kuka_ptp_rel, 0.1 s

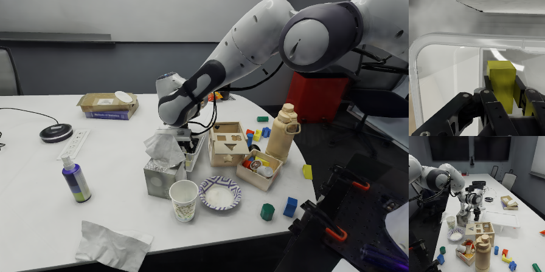R joints 7 70 1 -67 -6 127 68, 680 84 38, -17 -9 -98, 83 53 -19, 29. Camera 172 513 609, 57 -59 -57, -71 -71 3

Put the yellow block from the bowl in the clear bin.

PTP_REL {A1 0.02, A2 0.10, A3 0.00, A4 0.20, A5 0.01, A6 -0.14, A7 0.01}
GRIP(0.0)
